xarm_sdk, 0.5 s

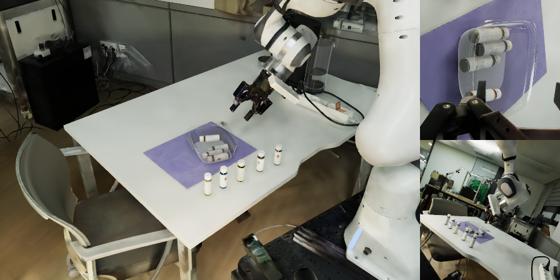R 575 -6 160, 17 63 -76, 16 74 65, 69. Camera -307 679 836, 69 -44 -58, -54 -84 0
arm.set_servo_cartesian([574.7, -6.1, 160.3, 139.2, 1.2, 166.6])
arm.set_gripper_position(669)

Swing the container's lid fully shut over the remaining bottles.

arm.set_servo_cartesian([565.7, -8.3, 162.3, 140.1, -0.1, 166.5])
arm.set_gripper_position(675)
